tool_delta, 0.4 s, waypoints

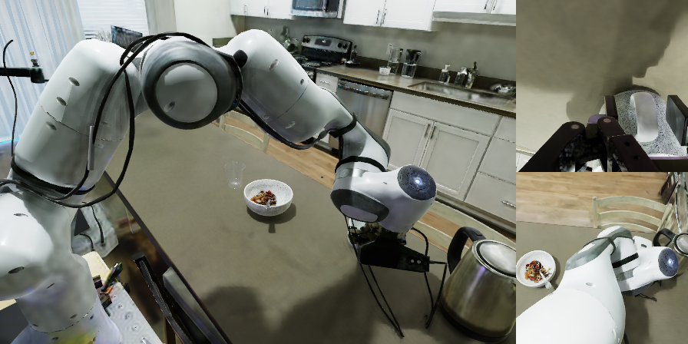R 314 566 612, 9 88 47, -98 0 18, 43. Camera 617, 1 49 87, 100 -3 0

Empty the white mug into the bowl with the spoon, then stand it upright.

R520502427500501500544
